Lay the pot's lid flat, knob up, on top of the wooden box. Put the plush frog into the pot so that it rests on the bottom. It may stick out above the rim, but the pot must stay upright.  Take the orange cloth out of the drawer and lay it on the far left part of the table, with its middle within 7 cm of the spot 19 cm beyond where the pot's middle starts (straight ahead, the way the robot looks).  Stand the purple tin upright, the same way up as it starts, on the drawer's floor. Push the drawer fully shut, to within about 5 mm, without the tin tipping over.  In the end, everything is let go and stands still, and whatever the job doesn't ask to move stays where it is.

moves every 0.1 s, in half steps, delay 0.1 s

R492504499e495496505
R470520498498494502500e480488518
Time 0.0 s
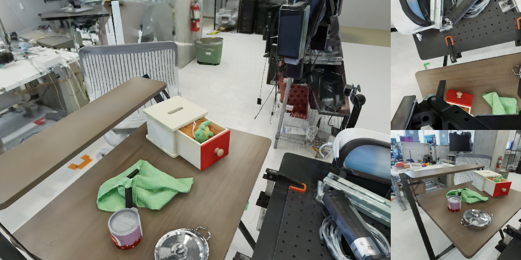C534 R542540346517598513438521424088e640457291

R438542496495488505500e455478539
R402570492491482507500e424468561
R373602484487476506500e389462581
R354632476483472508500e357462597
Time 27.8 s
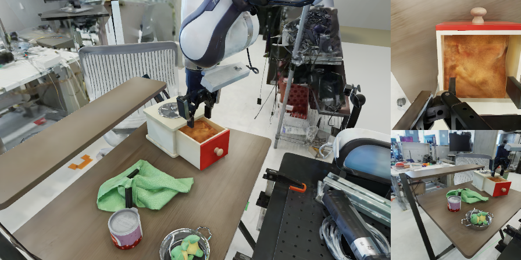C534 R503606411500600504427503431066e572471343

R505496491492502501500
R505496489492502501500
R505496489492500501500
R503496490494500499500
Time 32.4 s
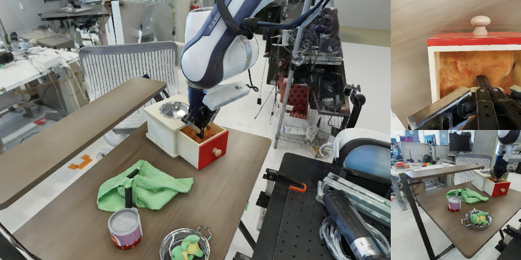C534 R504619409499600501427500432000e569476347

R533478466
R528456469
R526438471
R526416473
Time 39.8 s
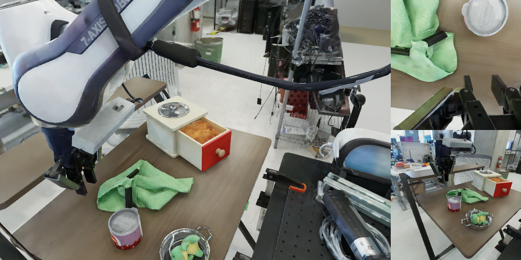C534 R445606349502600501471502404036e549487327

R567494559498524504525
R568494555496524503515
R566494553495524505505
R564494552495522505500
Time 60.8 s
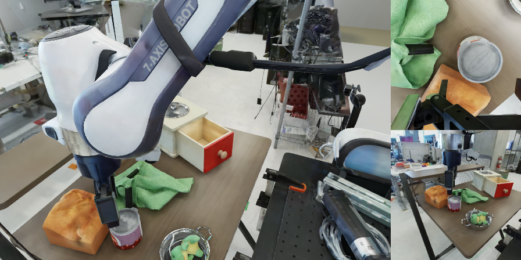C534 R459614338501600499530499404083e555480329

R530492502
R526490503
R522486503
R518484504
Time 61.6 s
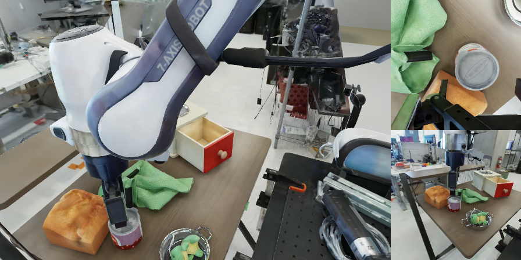C534 R462613338501600500531500405083e557478329

hold
hold
R496504501
R494504501
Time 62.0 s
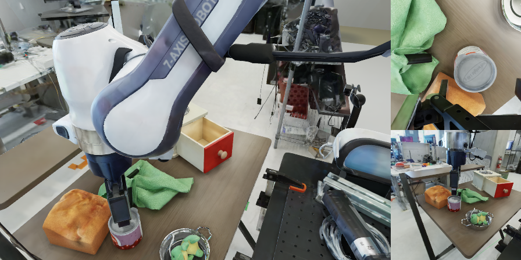C534 R463613338501600500531500405083e558477329

R494502501
R494502501
R494502501
R494502501
R494502501
R494502501
R496504501
R496504499
R498506500
R498504500
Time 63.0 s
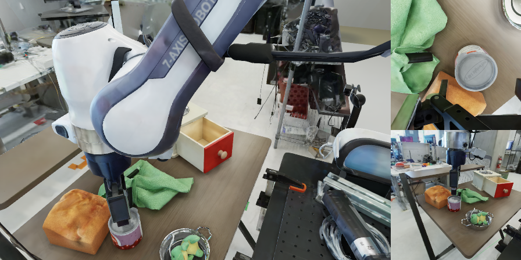C534 R463612338500600500531500405083e558477329

hold
hold
hold
hold
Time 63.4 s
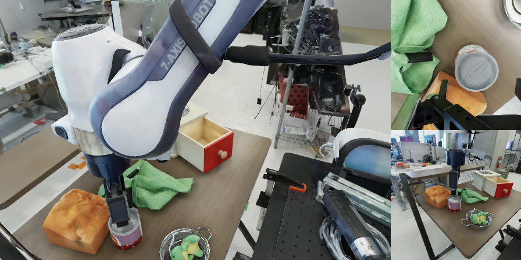C534 R463613338500600500531500405083e557478329

hold
R502512500
R500524500
R500542500
R496554501
R494556503
R493552505
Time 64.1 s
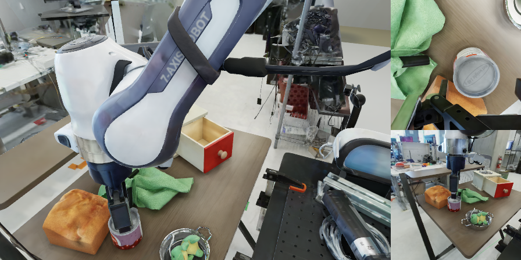C534 R463618338501600499531499405083e555480330

R493538505
R496526503
R494512503
R496504503
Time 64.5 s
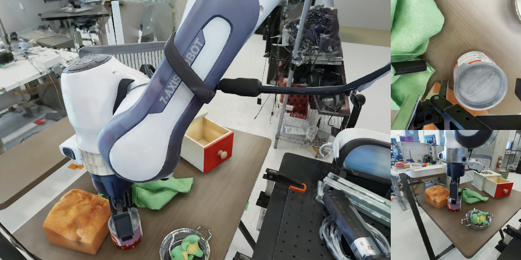C534 R463624338501600499532498405083e553483331

R496500503
R496500503
R498500502
hold
R498500502502502502460
R500502500502502502460
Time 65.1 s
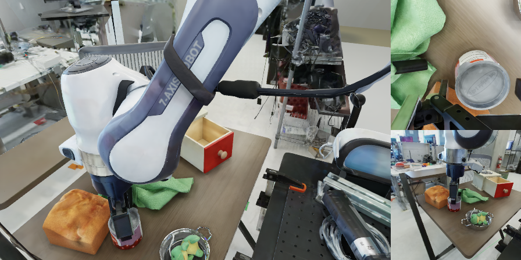C534 R463624338501600499532499405082e552484331

R500502500502502500460
R504502499500502500460
R504502499500502500460
R504502499500502500460
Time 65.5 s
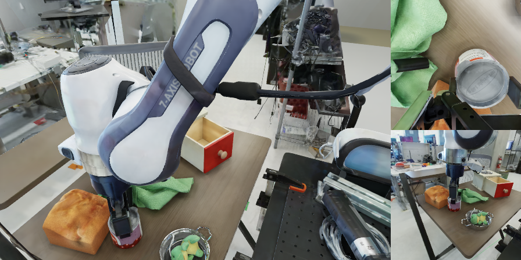C534 R462624338500600500531500405065e552484330

R506486499500500500460
R506468501
R513442510
R518416516
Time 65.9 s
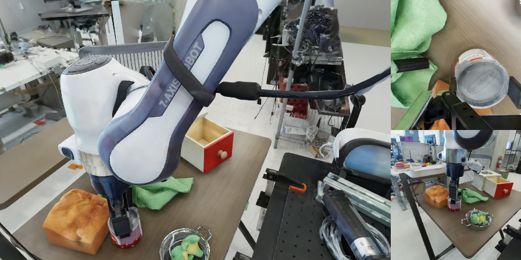C534 R462624339500600500531500405065e553483330

R534404535500512498490
R551400547499524496490
R563412556497534496490
R571426563495538495490
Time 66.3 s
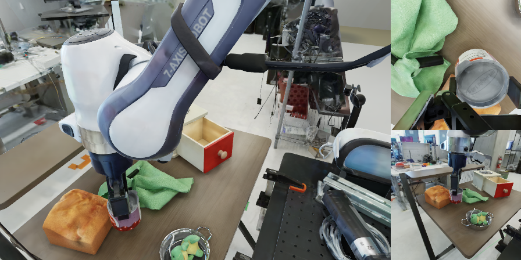C534 R463614344498600502525502403065e557478330

R575440564495540495490
R575446564495540495490
R573448562495538495490
R571448559495538495490
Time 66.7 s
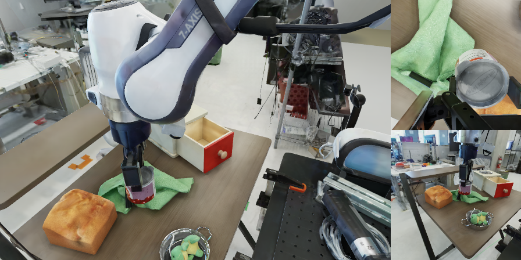C534 R470607356498600502505502400065e564472331

R569446559494538497490
R569446559494538497490
R569446557494538497490
R569448557492538497490
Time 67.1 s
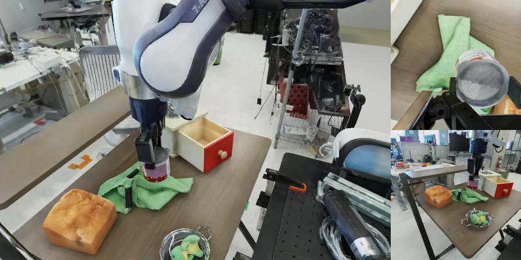C534 R478602368499600503487503401065e569468332

R569450557492538497490
R567452557492538497490
R567458557494538497490
R565464557494538499490
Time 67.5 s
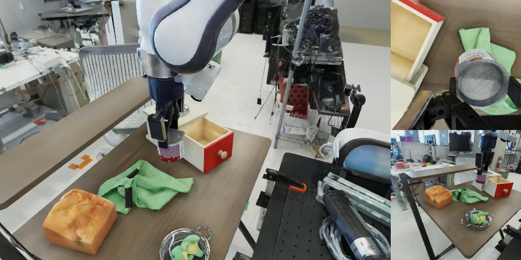C534 R486597379499600503468503405065e574465333

R565472557492538499490
R565478559492538499490
R565486559492538499490
R561490556492538499490
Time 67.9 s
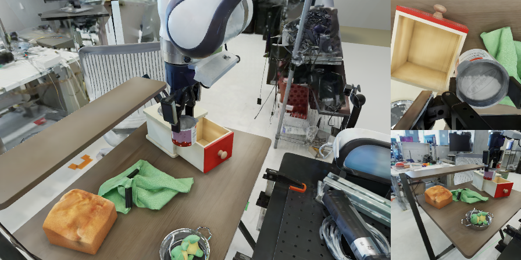C534 R494595391499600503450503413065e577464335

R546490534492528499490
R539492527492524499490
R532492518492520499490
R528494518492520499490
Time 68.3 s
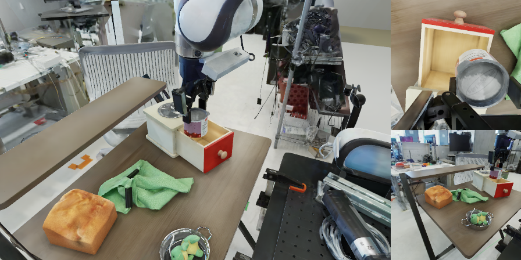C534 R500595400500600503438503422065e578464337

R525494513492516499490
R521496511492514499490
R517496506492512501490
R515496506492510501490
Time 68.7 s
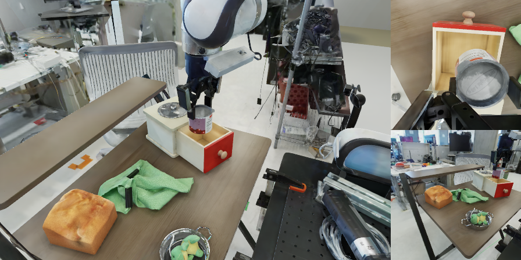C534 R504595404500600504432503427065e579464338

R513498506492510499490
R512498503492508499490
R512498503492508499490
R509498505492508499490
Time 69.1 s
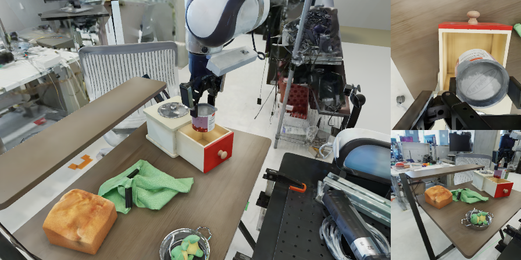C534 R506595406500600503429503430065e579464338

R508498501492506501490
R504498499492504501490
R501498494492502501490
R499498494492502499490
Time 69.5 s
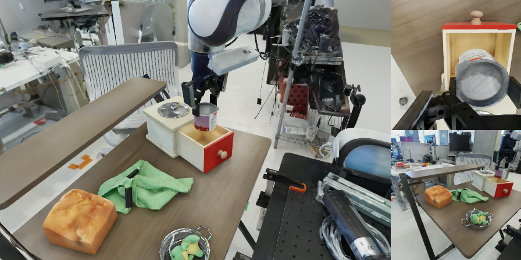C534 R507595408500600503427502431065e580464338

R499498492492500499490
R499496492492500499490
R499496494494500499490
R496496498
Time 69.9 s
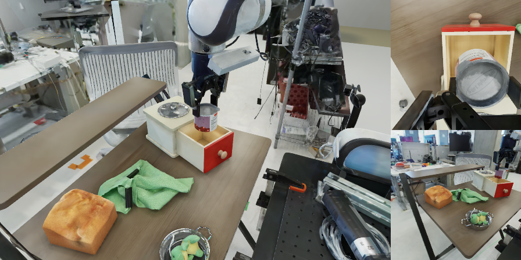C534 R507595407500600502426501432065e580464339

R496498499
hold
hold
hold
